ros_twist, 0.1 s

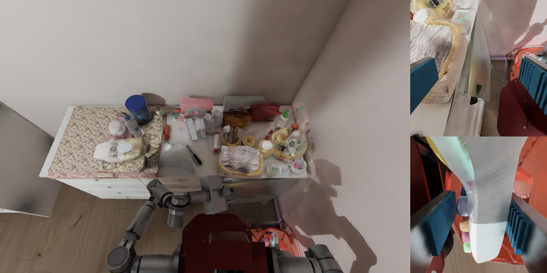R 47 -362 -373, 21 -3 -98, -12 -99 0, 39. L 289 -43 227, 27 -66 -70, -96 -18 -20, 74. Camera 76 50 1128, 48 3 -88, 1 -100 -2

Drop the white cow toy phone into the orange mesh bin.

right_twist: {linear: {x: -0.023, y: -0.029, z: 0.001}, angular: {x: -0.04, y: 0.03, z: -0.03}}
right_gripper: {position: 0.000}
left_twist: {linear: {x: 0.000, y: 0.000, z: 0.000}, angular: {x: 0.00, y: 0.00, z: 0.00}}
left_gripper: {position: 0.074}
